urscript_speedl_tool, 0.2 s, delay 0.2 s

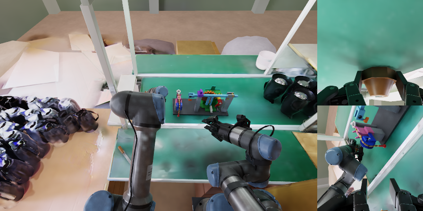R 230 663 440, -44 57 70, 40 82 -41, 34. L -100 906 892, -38 70 61, -85 0 -53, 51. Camera 914, -1 76 65, 100 1 0

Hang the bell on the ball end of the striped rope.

speedl(in_tool([0.000, 0.000, 0.000, 0.00, 0.00, 0.00]), a=5) # right
rq_move(157) # right
speedl(in_tool([-0.075, 0.004, -0.099, -0.01, 0.01, 0.01]), a=5) # left
rq_move(225) # left
